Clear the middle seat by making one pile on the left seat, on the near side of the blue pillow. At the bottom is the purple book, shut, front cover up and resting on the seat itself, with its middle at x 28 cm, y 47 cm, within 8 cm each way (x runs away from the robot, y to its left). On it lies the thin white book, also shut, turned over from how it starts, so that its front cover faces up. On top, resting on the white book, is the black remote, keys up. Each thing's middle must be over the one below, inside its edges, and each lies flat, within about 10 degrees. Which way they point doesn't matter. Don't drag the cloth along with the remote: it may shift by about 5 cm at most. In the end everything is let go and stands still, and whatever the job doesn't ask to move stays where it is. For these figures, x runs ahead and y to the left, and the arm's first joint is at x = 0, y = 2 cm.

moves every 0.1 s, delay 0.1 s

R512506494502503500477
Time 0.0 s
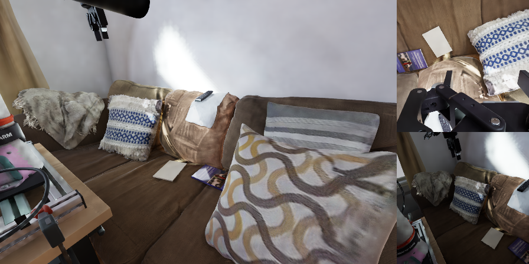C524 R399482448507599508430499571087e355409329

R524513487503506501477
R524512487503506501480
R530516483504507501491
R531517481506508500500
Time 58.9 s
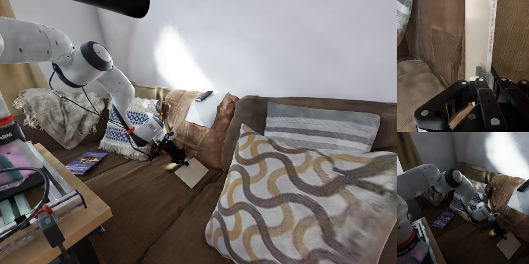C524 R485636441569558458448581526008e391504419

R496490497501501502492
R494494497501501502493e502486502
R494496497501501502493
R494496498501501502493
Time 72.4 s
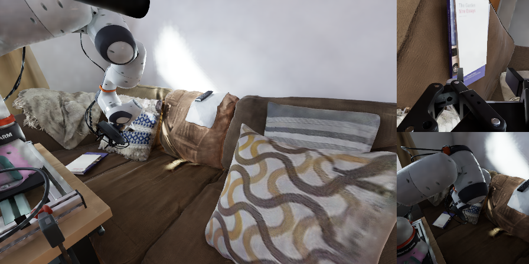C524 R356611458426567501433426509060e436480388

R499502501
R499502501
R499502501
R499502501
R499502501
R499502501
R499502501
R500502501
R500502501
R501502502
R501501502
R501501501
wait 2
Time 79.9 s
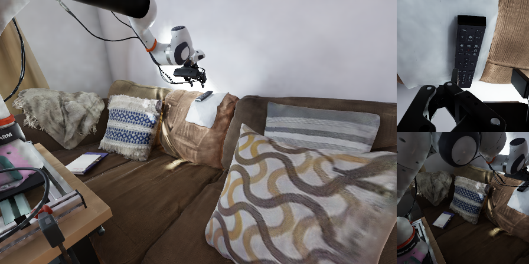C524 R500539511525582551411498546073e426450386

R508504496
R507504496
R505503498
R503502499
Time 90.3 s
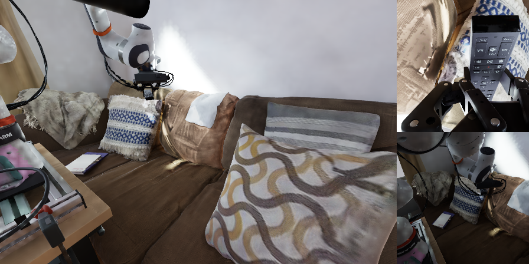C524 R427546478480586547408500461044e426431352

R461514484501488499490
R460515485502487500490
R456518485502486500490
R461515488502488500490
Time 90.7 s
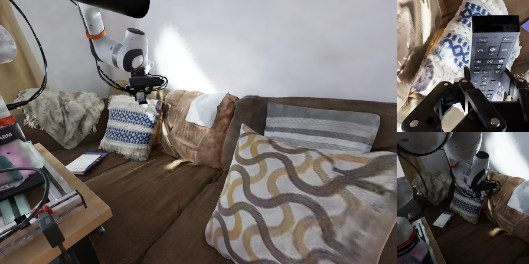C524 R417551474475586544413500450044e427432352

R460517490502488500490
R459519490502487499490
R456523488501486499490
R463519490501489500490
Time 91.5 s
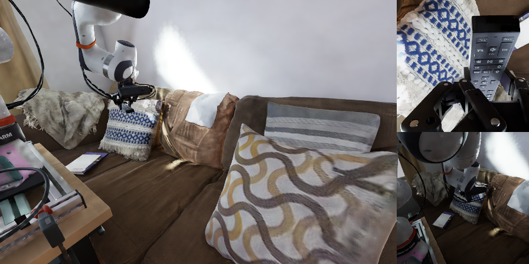C524 R395562469465587535428499430044e430436359

R463522490502488500490
R462523490501487500490
R459526489501486500490
R465522491502489500490
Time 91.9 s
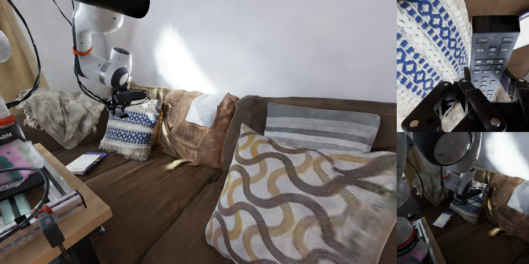C524 R385569466461587529438498422044e430439365

R464523492502488500490
R464524492502487500490
R461527492501486500490
R467523495502489500490
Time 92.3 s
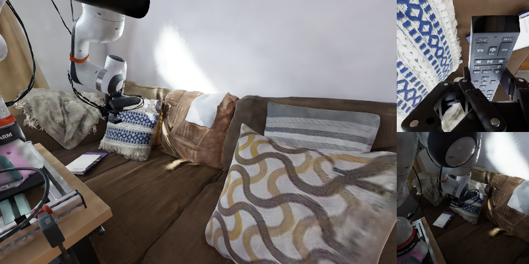C524 R374576463458587524448498415044e430443372

R467525497502488500490
R467527497502487500490
R464530496501486501490
R469525498502489501490
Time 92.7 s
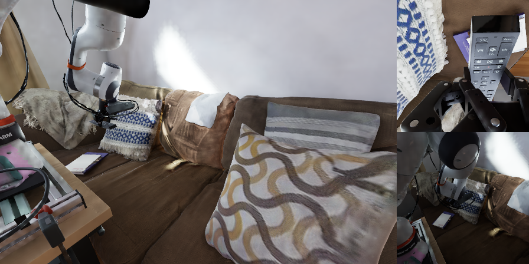C524 R365584461456588518459497409044e428448380

R468527498502488501490
R468529497502488501490
R465532496501486501490
R470527498501489501490
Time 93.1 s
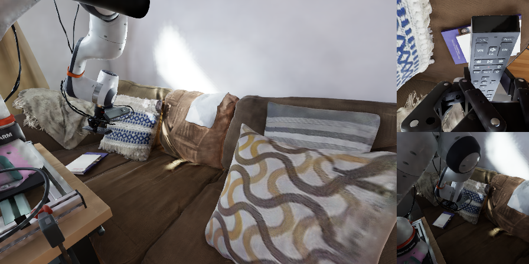C524 R356592460454588512470497405044e427454388

R469529498501488501490
R469532497501487500490
R468536496501486500490
R472531496500488500490
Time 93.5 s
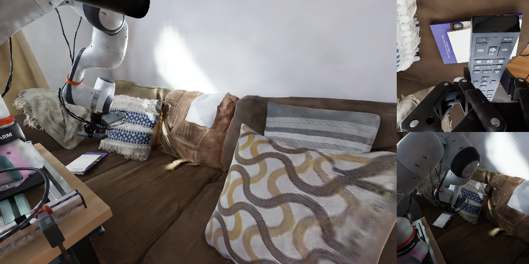C524 R347600459452588506482497402044e424461396

R472533497500487500490
R473535497500486500490
R471539497500485500490
R475534497500488501490
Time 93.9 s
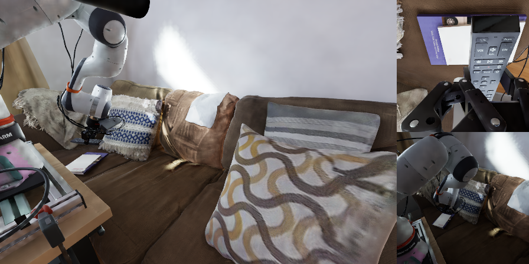C524 R339610458452588499495496400044e420470402

R474536497500488501490
R475538498500487501490
R474542498500486500490
R478535499500488500490
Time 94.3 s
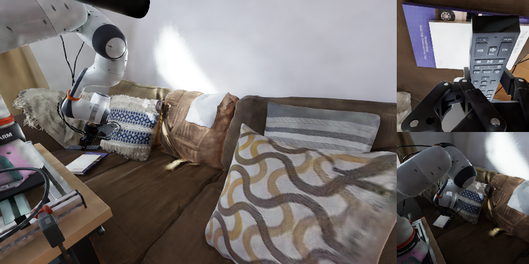C524 R333620457453588492507495400044e416479407

R480538499500489500490
R482541499501489500490
R486535500501491500490
R489533500501494501490
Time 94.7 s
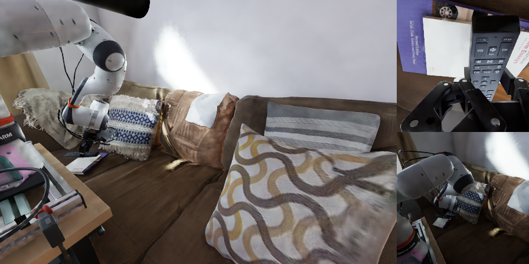C524 R328631456454588487517495402044e412489411

R492530500501496501490
R496523500e492519503
R497517500e492513503
R497509500500499500526
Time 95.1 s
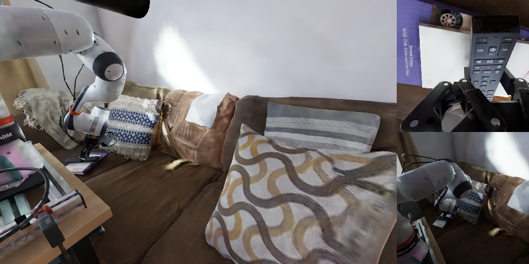C524 R327638456454588486520495402044e410495412

R496505500500499500526
R496505500500499500526
R495504499500500500519
R495503498500500501509
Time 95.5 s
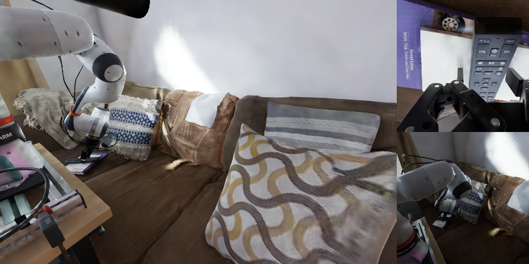C524 R327639457455588486520495402070e409496412

R496502498
R497501498
R498500499
hold
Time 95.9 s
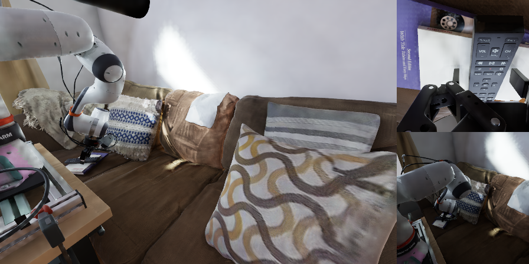C524 R326639456454588486520495402070e409497413

hold
hold
hold
R505489501
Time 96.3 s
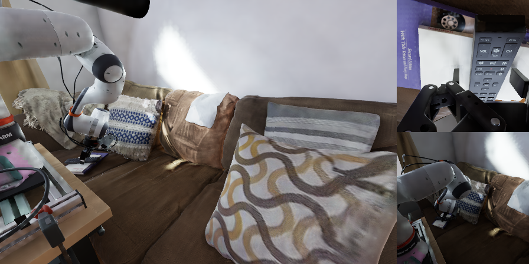C524 R326639456454588487520495402070e409496413

R511478502
R519462504
R527448505
R529442502
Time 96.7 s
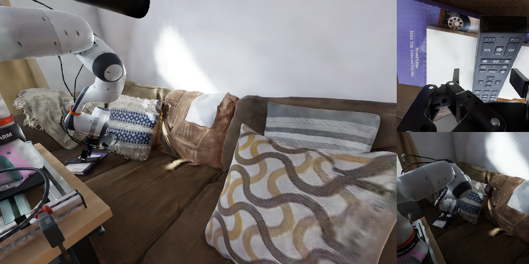C524 R328635460453588489519498402070e411493411

R530443497498498499500
R522457491497498499500
R514471488497498499500
R507483486497498499500
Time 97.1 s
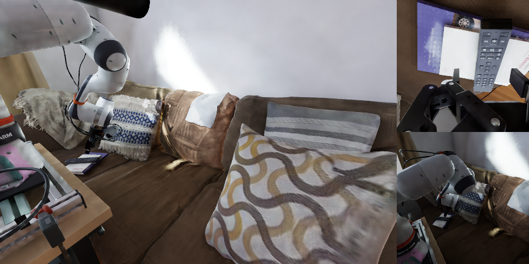C524 R335623462453588490518498402070e416485408

R503489487497498499500
R503490489497498499500
R504491491497498499500
R505491494
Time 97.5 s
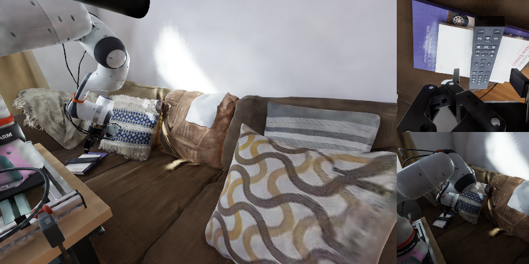C524 R334623460453588487520496402070e417483408

R505492496
R503495498
R501498499
hold
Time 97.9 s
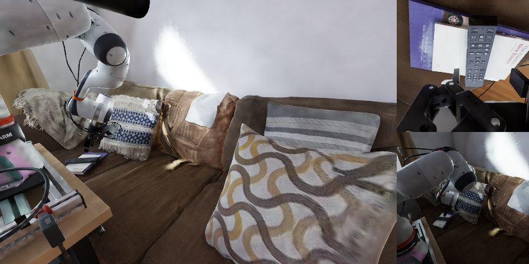C524 R336620459454588486520495402070e418481407

R498501501
R499501501
R499501501
R499502501
R499502501
R499502501
R499502501
R499502501
R499502501
R499502501
R499502501
R499502501
R499502501
R499501502
R499501502
R500501502
R500501502
R500501502
R500501502
hold
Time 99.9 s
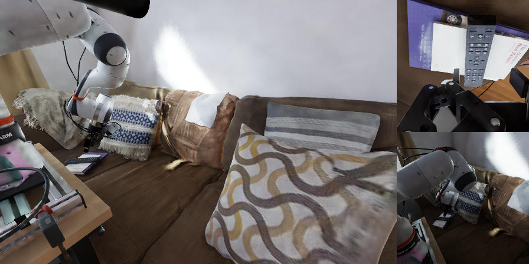C524 R336621459454588486520495402070e418481407

hold
hold
hold
hold
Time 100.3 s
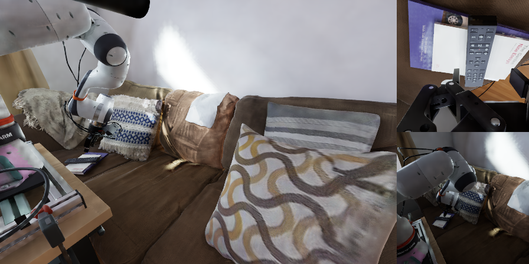C524 R336621459454588486520495402070e418482407

hold
hold
hold
hold
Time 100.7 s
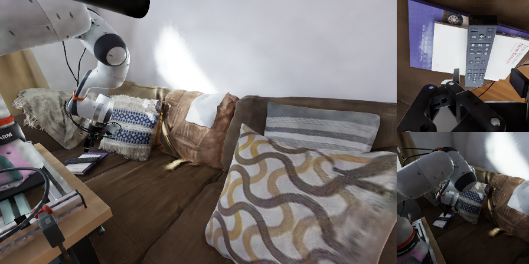C524 R336621459454588486520495402070e418482407

done
